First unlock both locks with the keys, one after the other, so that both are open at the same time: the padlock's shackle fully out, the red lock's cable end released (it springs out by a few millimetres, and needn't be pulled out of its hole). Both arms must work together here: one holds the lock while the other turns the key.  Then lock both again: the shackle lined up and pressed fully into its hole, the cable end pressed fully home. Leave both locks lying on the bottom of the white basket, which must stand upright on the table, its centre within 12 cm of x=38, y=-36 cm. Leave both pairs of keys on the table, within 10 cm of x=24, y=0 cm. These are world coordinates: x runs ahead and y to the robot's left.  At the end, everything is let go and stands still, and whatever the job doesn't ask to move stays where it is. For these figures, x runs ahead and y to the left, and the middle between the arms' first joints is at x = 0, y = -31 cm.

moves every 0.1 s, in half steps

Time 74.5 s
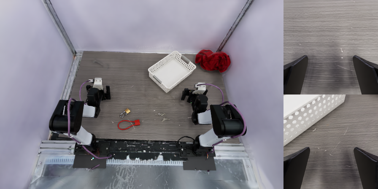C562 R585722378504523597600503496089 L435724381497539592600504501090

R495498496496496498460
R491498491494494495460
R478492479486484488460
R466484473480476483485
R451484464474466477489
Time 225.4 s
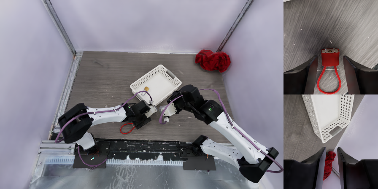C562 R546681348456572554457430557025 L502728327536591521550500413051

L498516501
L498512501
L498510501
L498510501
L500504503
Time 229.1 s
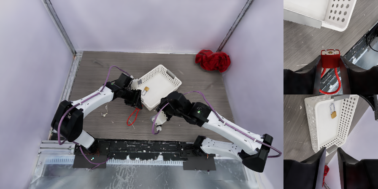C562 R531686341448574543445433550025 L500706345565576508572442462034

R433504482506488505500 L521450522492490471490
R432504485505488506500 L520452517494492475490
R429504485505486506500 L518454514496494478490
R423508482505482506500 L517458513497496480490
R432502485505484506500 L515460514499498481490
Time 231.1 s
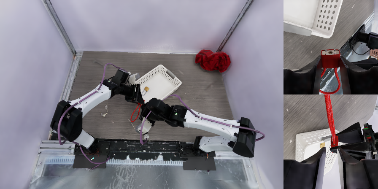C562 R505696335438573528434432533025 L502699349575565509565429471034

R490494500502496503500 L498506501
R491494501 L498506501
R494494502 L498506501
R496496501 L500506500
L500506500
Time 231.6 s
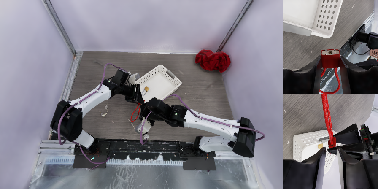C562 R504695335436572527435431531025 L502699349575565509565429471034

L498506501
L498506501
L498506501
L500506500
L500506500
L500504500
L500504500
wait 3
R495504504
R489510505
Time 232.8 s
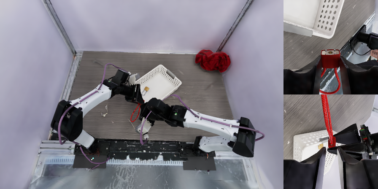C562 R503696335437573527435431531025 L502699349575566509565430472034

R485514506
R483512507
R486508508
R487506509
R486508508
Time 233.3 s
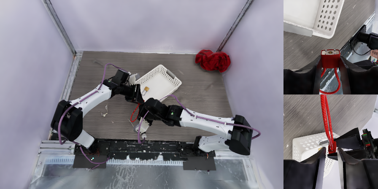C562 R501699336437573527434432531025 L502699349575566509565430472034

R489506505
R491506504
R494504505
R495504504
R495504504
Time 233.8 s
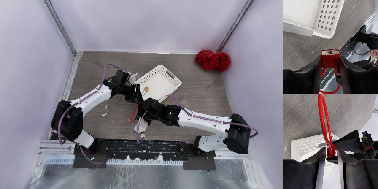C562 R499700337437573527435431531025 L502699349575566509565430472034

R498504504
hold
hold
hold
hold
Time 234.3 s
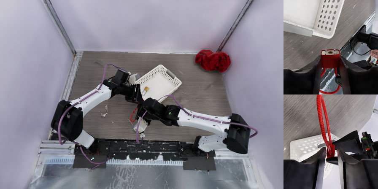C562 R499700337436572527435431531025 L502699349575566509565430472034

hold
R503504500500500500476
R502504499500500500476
R502504499500500500485
hold
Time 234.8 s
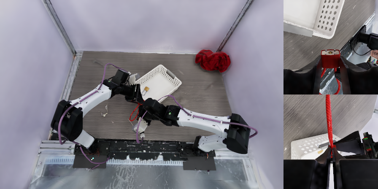C562 R499700337437573527434431531004 L502699349575566509566430472034

hold
hold
hold
hold
hold
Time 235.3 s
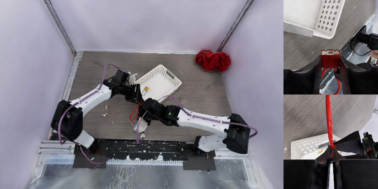C562 R499700337437572527435431531004 L502699349574566510566430472034

hold
R502498506
R507498512
R505498511
R508496514
R510498517 L499500496
R510498517 L498500494
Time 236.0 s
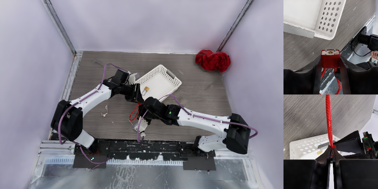C562 R499700338435572526435430531004 L502699350574566511566430472034

R512498521 L500500493
R514498522 L499500491
R515498521 L500500490
R514498519502506496497 L500500490
R514500519502506496497 L502500489
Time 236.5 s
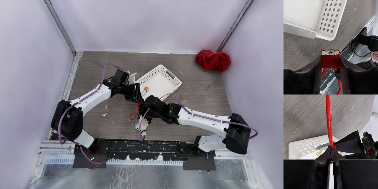C562 R499700339434571524435430531004 L502699351574566512566431472034

R514498519504506495497 L502500489
R514498519505506496497 L502500489
R514498519504508495497 L500500490
R514500519504508495497 L500500490
R514498519504508495497 L500500490
R513498518505508496497 L500500490
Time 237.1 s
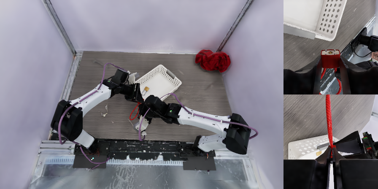C562 R499700339434571523435430530004 L502699351574566512566431471034

R512498516503508498497 L499500488
R512498516502508496497 L499500488494504499490
R512500516502508496497 L500500490
R511500515502508496497 L500500490
R511498512502506496497 L501500492
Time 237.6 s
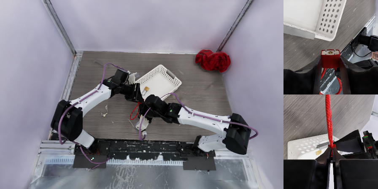C562 R500700340434571524435430530004 L502699351574566512566431471034

R510500510502506496497 L501500492
R510500510502506496497 L501500492
R509500509503506498497 L501500492
R507498510503506498497 L500500493
R508500511503506498497 L500500493
R508500511503506498497 L500500493
R507500510503506498497 L500500493
R507500510503506498497 L500500493
R509500509503506498497 L500500493
R507498510503506498497 L500500493
R506500505503506498497 L500500493
R504500499503506498497 L500500493
R501500494503506498497 L500500493
R500498493503506498497 L500500493
R500498493503506498497 L500500493
R500498493502506499497 L501500494
R501498494502506499518 L502498499
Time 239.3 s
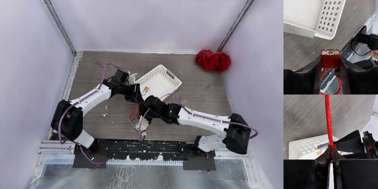C562 R499700339435572524435431530005 L502699350575566510565430471034

R500498497502506499518
R500498497503506498516
R492490496 L501500509506496501490
R490490497504502505500 L501498512506496501490
R490490497 L501500512506496501490
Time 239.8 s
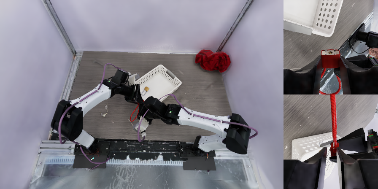C562 R501701339438574526433432532021 L502699349575565507564429473034

R490490497 L500502510505498504490
R490490497 L500502510507498502490
R490490497 L500502510507498502490
R490490497 L500502510507498502490
R490492497 L499502508505498504490
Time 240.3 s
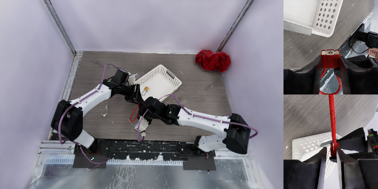C562 R501701339438573527434432533021 L502699349576565507564428473034

R490492497 L499502508505498504490
R490492497 L499502508505498504490
R492492499 L499502508504498502490
R493494498 L499502508
R495496496 L499500506
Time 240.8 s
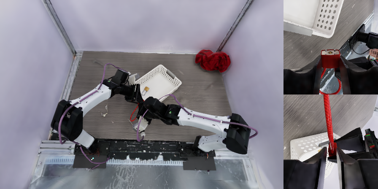C562 R500701339437572528435431532021 L502699349575565508565429472034

R496498495 L498500504
R496500495
R499500496
R501502494
R502502496
R502502496
R502502496
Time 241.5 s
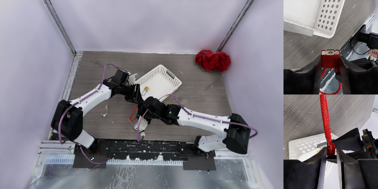C562 R499700339436571527436430531021 L502699349575566508565429472034

R502504496
R502504496
R503504498
R503504498
R509498496
R514494492
R529480486
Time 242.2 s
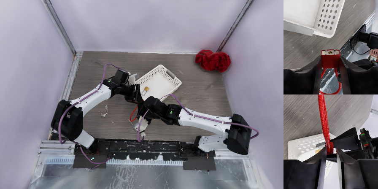C562 R499698338434570527437429530021 L502699349575566508565430472034

R544470483
R569472489497510492500 L501498504
R589480497496518491500 L501498504
R574502500492516486500 L502498506
R580524504488522484500 L507496512506498501490
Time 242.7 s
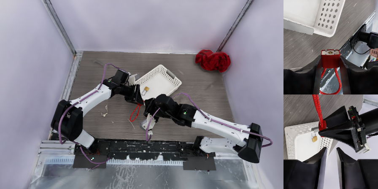C562 R509686339432565534442424530021 L502700349574566508566430473034

R586542509487526482500 L511496519508498501490
R601546516485534483500 L516496525511496505490
R610546519487536485500 L525498544515494511490
R610546519485538486500 L532500561519490516490
R609550517482538486500 L536502573523488518490
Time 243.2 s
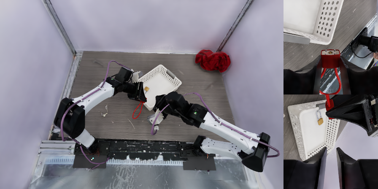C562 R525685345439565547449424540021 L507697353572568512568434468034

R609554517482538486500 L535504579525486521490
R608552516481538487500 L534506581526484526490
R607552514481536487500 L535504586529482526490
R604550514481536487500 L537504589531482529490
R600552511480534490500 L535506593532480531490
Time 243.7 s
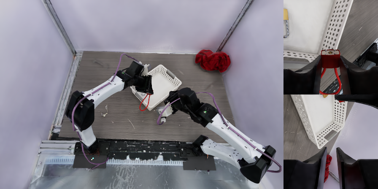C562 R544685352452565559461424551021 L517696366563573527576448462034

R588554505480530490500 L530506589531482529490
R567552501480522490500 L529508590531480529490
R547550493480514490500 L526506590531480529490
R535550490480510493500 L525504586530480528490
R522548486480506493500 L527506589534480530490
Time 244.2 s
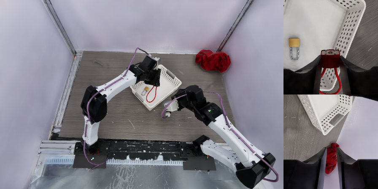C562 R556685356462565565468424557021 L527695380551575543585465459034

R513548483481502491500 L526510590536480533490
R506546481481498491500 L515510575531482529490
R504546482483498493500 L511516573532480531490
R506546481483498493500 L509522573535478534490
R504546482483498493500 L509532573532480534490
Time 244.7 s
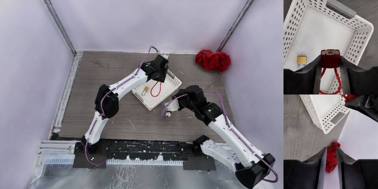C562 R556686356463566565468425558021 L534697389539573556590483460034

R504542482483498493500 L507548564524482532490
R501530487486498495500 L491574541507484530490
R499518491492498499500 L481582531498486524490
R498510497 L474560522496488518490
R497502500 L476552518497490512490
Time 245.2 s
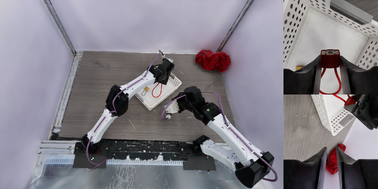C562 R557691353465572560466431563021 L538710394527577559592497462034

L480542520500490507490
R498496501 L484540522504490505490
R500496503 L484534522504490505490
R500496503 L485544521502490503490
R500496503 L485548521505490504490
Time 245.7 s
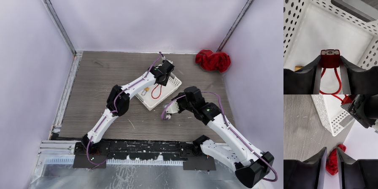C562 R557692353464572559465431563021 L538714394525578557592499462034

R500496503 L485548521504490502490
R500496503 L486544522504492502490
R500496503 L489534525507490500490
R500496503 L490528524507492500490
R500496503 L488534521506492501490
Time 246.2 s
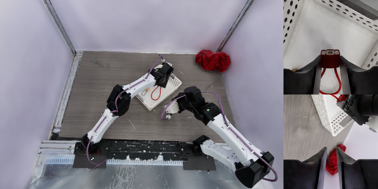C562 R557692353464572559465431563021 L538720394524579556592499462034

L488532521506492501490
L488530521506492501490
L487528519506490501490
L487522519506490501490
L485522521506490501490
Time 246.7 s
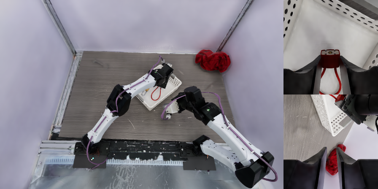C562 R557691353464572559466431563021 L538721394525579557592499462034

L485520521504492502490
L484520519505492504490
L484516519505492504490
L485512516504492502490
L488508514504494502490
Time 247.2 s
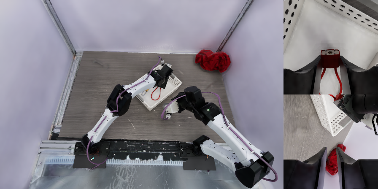C562 R557691353464572560466430563021 L537723395524578558593500463034

L490504510
L496500505
hold
hold
hold
L502500496
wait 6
L500500497498500501514
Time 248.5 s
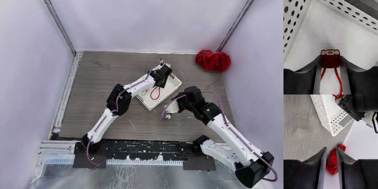C562 R557691353464572560466430563021 L536724397522577560594501465034

L502498499498500501513
L500498500500500500513
hold
hold
hold
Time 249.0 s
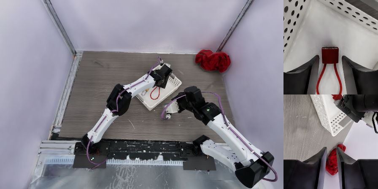C562 R557691353464572560466430563021 L536724397522577560594501465045

hold
L500490500
L500482500
L496450495
L494420492503500498500
L482392476508502497500
L472368461509506496500
L461368439509512496500
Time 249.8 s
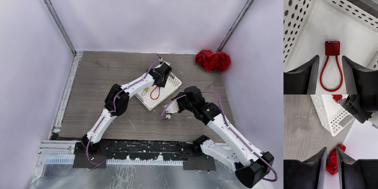C562 R557691353464572560466430563021 L533716394521577560594501465045

L460380425508520497500
L463416415503526500500
L473450411500532503500
L477472408497534502500
L474476403494536502500
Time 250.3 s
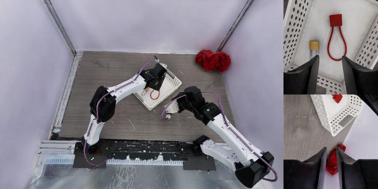C562 R557691353464572560466430563021 L523705379525579556589504455045

L486468426497532500500
L487460428499532496500
L484462423498532497500
L471474405494536502500
L481472420497530500500
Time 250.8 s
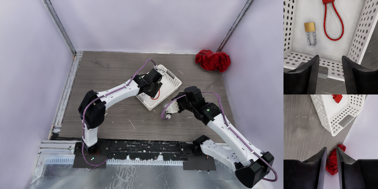C562 R557691353464572560466430563021 L518702367531581549582503442045

L477474418496532501500
L471480412492532503500
L461488399489536505500
L469488414491530504500
L469486414491530504500
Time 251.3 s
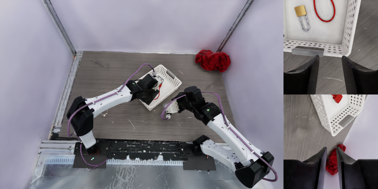C562 R557691353464572560466430563021 L513700355536583543574503433045

L470488418491530504500
L466496416490530507500
L468494422491528504500
L472494431491524504500
L476496440492522503500
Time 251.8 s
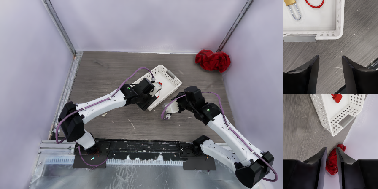C562 R557691353464572560466430563021 L508697344539585536565502424045

L480500448494518505500
L482502451494518505500
L483502456492516503500
L483500456492516503500
L481500457494516502500
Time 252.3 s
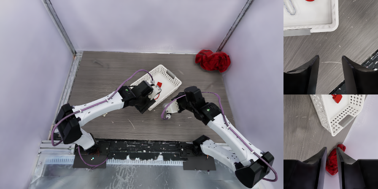C562 R557691353464572560466430563021 L507697340539586532561502421045

L484498457494516502500
L486500463494514502500
L490500470494512502500
L491502474494510502500
L491502474496510501500
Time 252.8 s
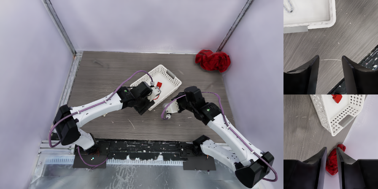C562 R557691353464572560466430563021 L506697338540586531560501420045

L492502476496510501500
L492502476496510501500
L495500479496508501500
L497500485
L497500492
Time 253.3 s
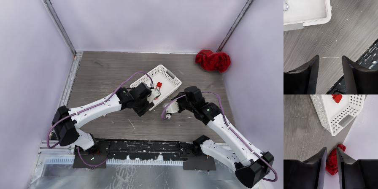C562 R557691353464572560466430563021 L505697336541587528557500418045

L498502497
hold
hold
hold
hold
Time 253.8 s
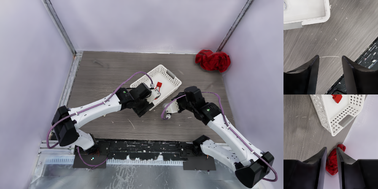C562 R557691353464572560466430563021 L505697335540587527556500417045

hold
hold
hold
hold
hold
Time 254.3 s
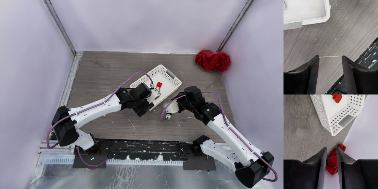C562 R557691353464572560466430563021 L505697335540587527556500417045

hold
hold
hold
hold
hold
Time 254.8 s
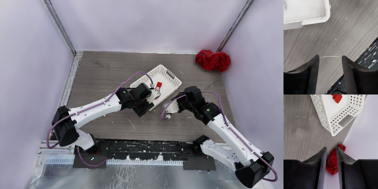C562 R557691353464572560466430563021 L505697335540587527556500417045

done
